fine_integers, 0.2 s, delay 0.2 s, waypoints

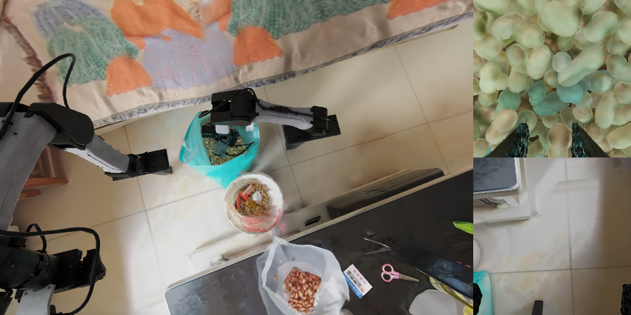R 275 -369 658, 46 0 -89, 3 -100 1, 94. L -85 9 62, 1 2 -100, -52 -85 -2, 31. Camera 148 7 1168, -12 3 -99, 20 98 0
27481,-36899,65824,30478,455,7427,9400,-8514,871,6174,-30057,8405,-18,3112

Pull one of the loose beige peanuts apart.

27474,-36892,65831,30481,454,7431,9400,-8939,511,5149,-30129,8555,-71,3048
